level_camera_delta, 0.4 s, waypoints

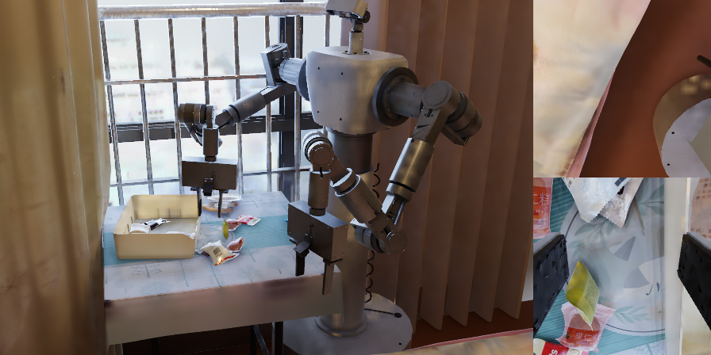R -176 743 1720, -4 100 3, -100 -5 8, 54. L 112 724 1272, -3 100 0, -57 -2 82, 94. Camera 860, 0 34 94, 100 0 0

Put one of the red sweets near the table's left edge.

R579503486496522495501 L500500500500500500500
